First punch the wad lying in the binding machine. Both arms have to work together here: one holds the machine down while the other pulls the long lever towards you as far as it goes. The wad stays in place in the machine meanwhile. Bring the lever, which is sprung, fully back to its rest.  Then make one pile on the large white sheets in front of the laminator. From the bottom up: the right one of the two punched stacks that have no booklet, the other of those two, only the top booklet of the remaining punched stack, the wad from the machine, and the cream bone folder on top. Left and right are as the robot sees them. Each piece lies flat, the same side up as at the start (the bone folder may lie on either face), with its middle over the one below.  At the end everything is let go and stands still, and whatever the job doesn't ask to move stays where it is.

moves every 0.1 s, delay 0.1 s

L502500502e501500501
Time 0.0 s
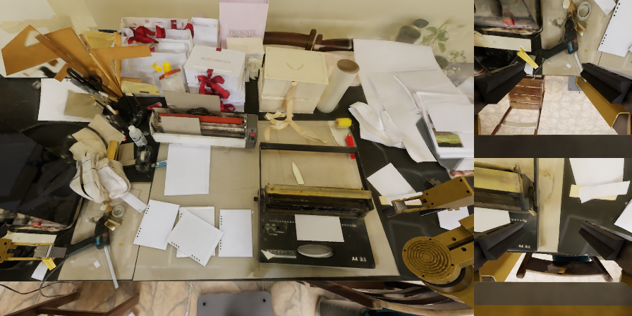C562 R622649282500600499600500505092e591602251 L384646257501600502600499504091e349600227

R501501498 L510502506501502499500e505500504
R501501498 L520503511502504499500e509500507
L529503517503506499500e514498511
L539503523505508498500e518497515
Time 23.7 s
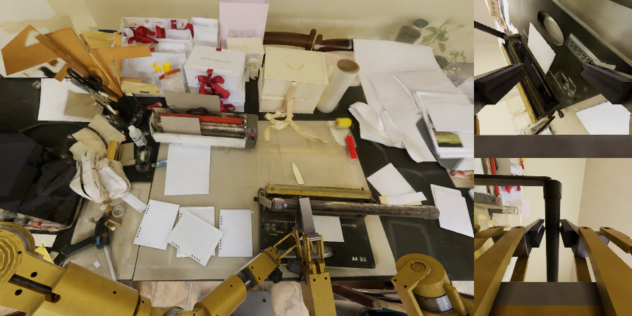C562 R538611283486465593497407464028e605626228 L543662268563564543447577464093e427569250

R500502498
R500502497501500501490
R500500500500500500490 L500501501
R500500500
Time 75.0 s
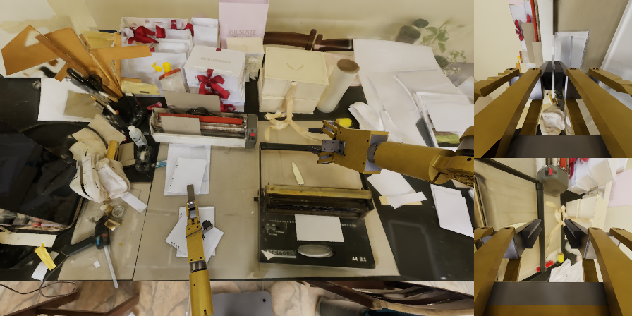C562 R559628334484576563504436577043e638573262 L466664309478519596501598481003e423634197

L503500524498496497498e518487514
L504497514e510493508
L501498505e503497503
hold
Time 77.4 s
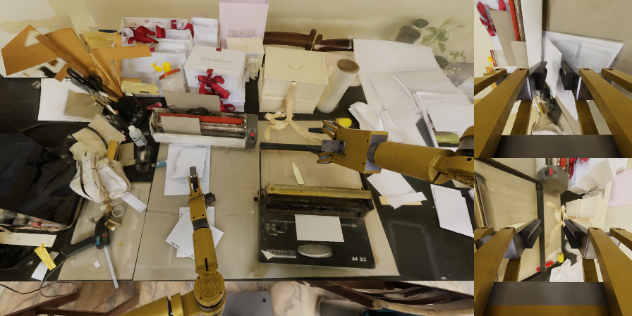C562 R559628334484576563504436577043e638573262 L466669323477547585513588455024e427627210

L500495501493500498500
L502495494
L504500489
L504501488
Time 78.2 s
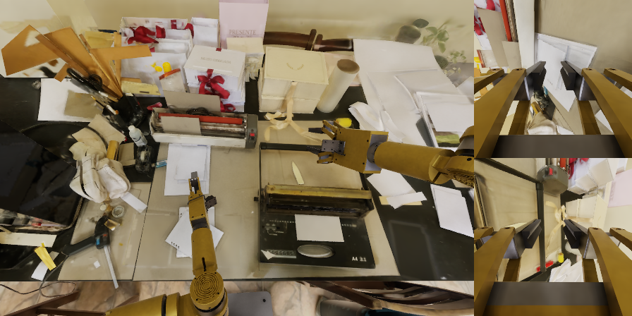C562 R559628334484576563504436577043e638573262 L468668318479555581515584447027e426625215

L503500489
L503501488
L502494490e498497506
L502486493e498494511
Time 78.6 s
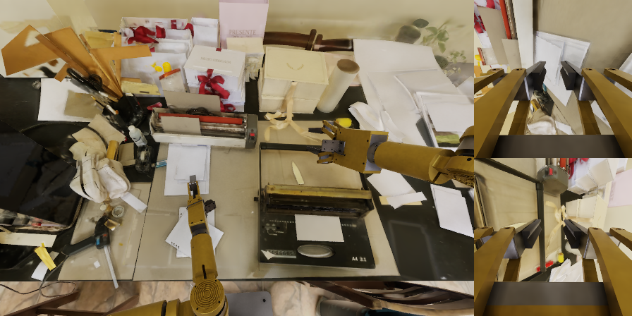C562 R559628334484576563504436577043e638573262 L468668313478555580515583447027e425625214

L503474496501497493513
L503471493500494485513
L504471491500493482540
L503471491500493483537
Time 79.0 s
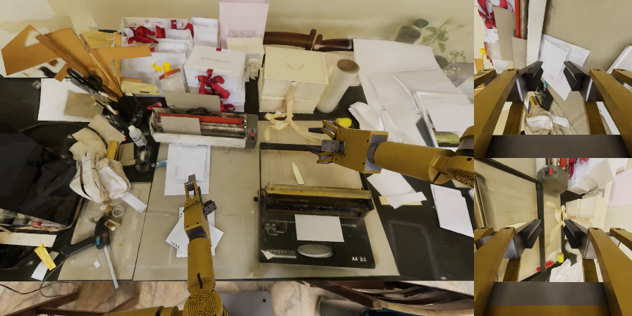C562 R559628334484576563504436577043e638573262 L469658310481557580529581449044e425624217

L503473492500493483526e498495509
L504475493500493482508e497494511
L503476496501493483500
L502480495501493483500
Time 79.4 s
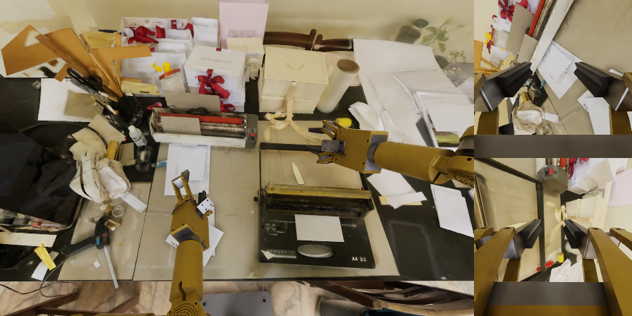C562 R559628334484576563504436577043e638573262 L471647307488560579555570455074e425623219

L502490496500496491500
L501499498e498498505
Le497498505
hold
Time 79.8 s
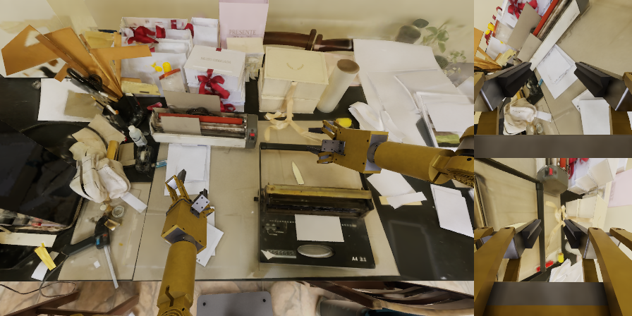C562 R559628334484576563504436577043e638573262 L471643306491561578565563458074e425623219

hold
hold
L501502500500500498500e498502499
L503508498501498495500e497505494
L506516496501495491500e496510488
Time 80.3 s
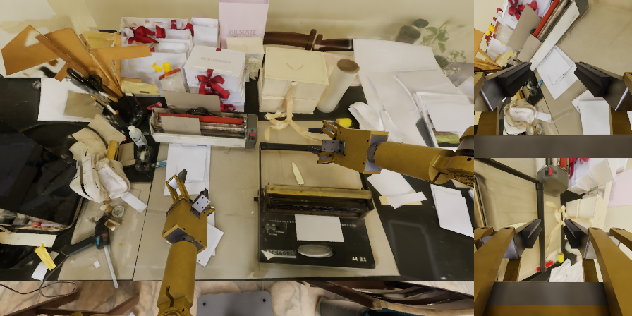C562 R559628334484576563504436577043e638573262 L472643306492561579567562459074e424623218

L508525493501493487500e494514482
L511531489501492483500e492517476
L512535485500492482500e490519472
L513537482500492482500e490518469
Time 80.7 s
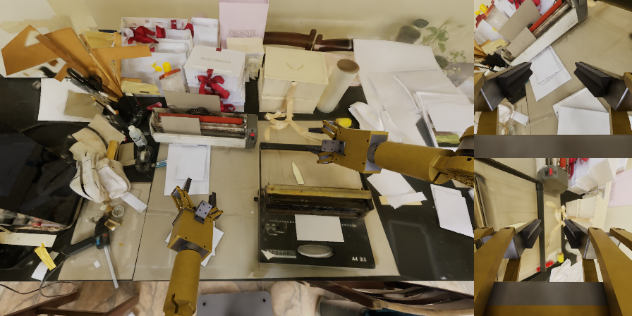C562 R559628334484576563504436577043e638573262 L476652303497559580583546469074e422628211

L513537479500493481500e489517468
L513536477499494482500e489516468
L511533477498494484500e491512471
L511528478497495486500e493509475
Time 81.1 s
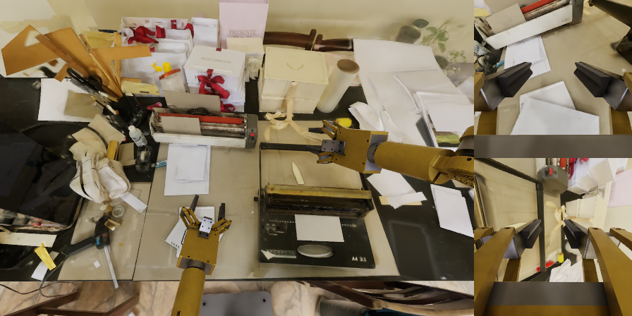C562 R559628334484576563504436577043e638573262 L483665296505558581596520480074e419635199

L508521482498497490500e495507480
L505513488499498495500e496504488
L501507494e499501495
L500502498
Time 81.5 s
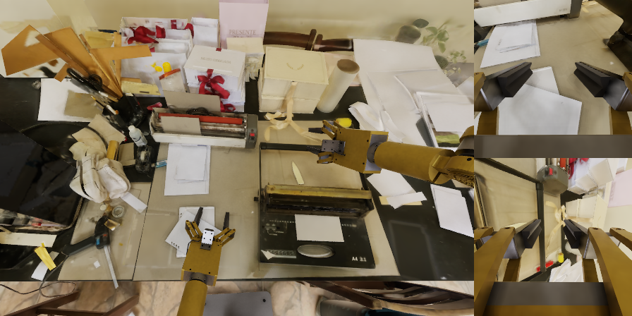C562 R559628334484576563504436577043e638573262 L486672291509558581598508484074e417637192

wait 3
L500501500
L500502499
L500502499500501499500
L500502499e493499510
L499503499e494498512
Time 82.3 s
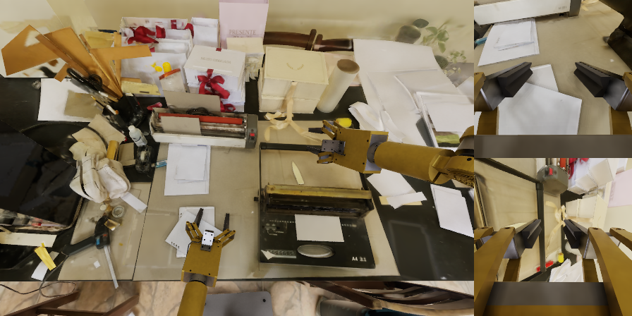C562 R559628334484576563504436577043e638573262 L486674290509559580598507483074e416638191

L499500502
L499502501
hold
L500502500e499498509
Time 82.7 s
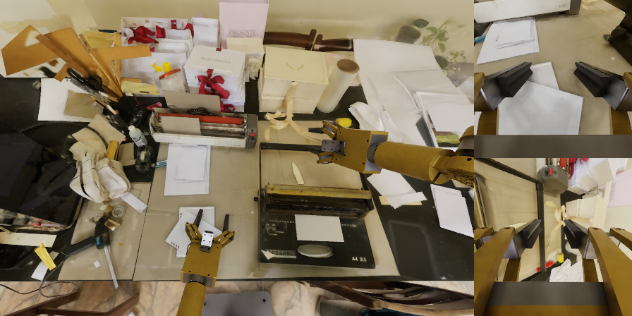C562 R559628334484576563504436577043e638573262 L485674290510558581598507483074e414637194

L500502500e498497510
L500500502
L500501501
L500501500
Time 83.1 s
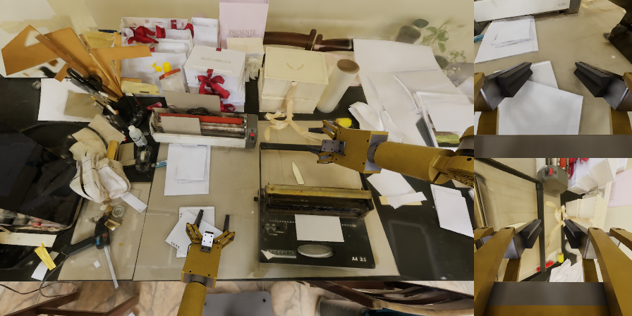C562 R559628334484576563504436577043e638573262 L486675290510559581598507483074e414637196

L500502500
L500503500e499498508
Le498497510
L500500500500500500500
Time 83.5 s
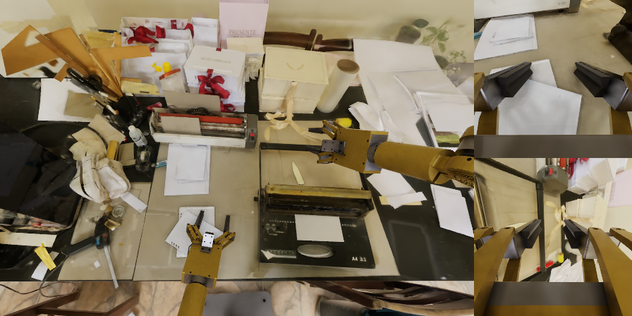C562 R559628334484576563504436577043e638573262 L486676289510559580598506483075e413637197

L500500500
hold
hold
L500501500501501501500
L500503500501501502500
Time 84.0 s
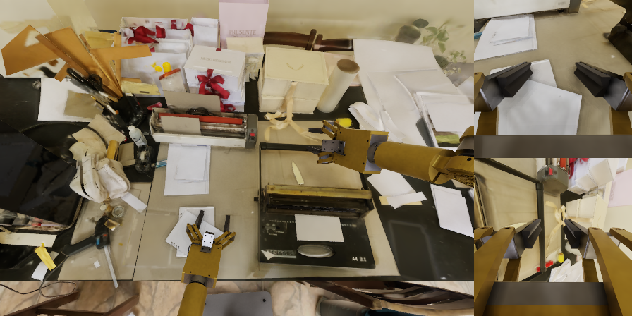C562 R559628334484576563504436577043e638573262 L486676289510559580598506483075e413636198

L499503497
L499501493
L498501489
L497501486e496501499
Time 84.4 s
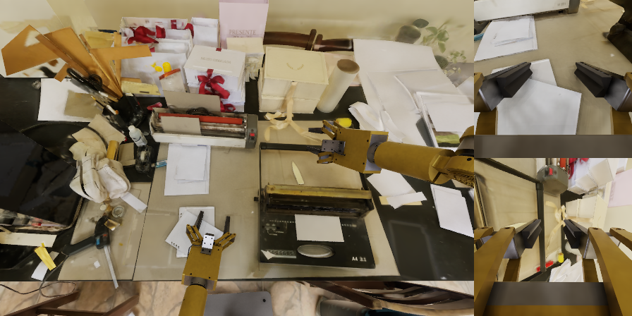C562 R559628334484576563504436577043e638573262 L486676288510558581598507483076e413637198

L498502489e497500502
L498500490
L497501488
L498502489
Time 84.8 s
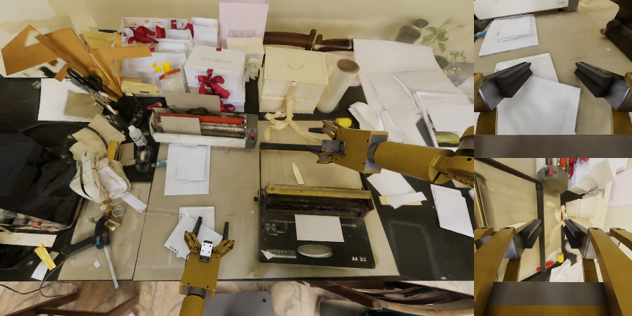C562 R559628334484576563504436577043e638573262 L485676283510558581598507483076e411637197

L498501489
L498501487
L498502489
L498501489
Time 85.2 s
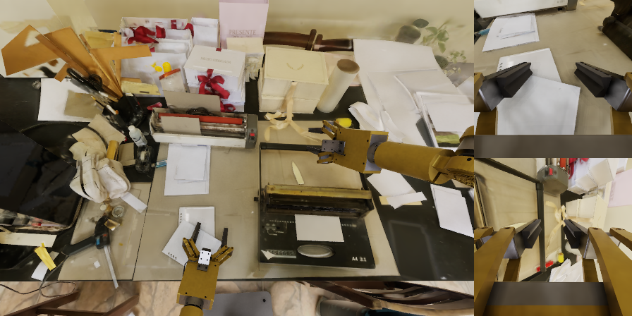C562 R559628334484576563504436577043e638573262 L484676279510558581598507483076e410638194

L497501486
L498502489e498500500
L498502489e498500500
L498500488
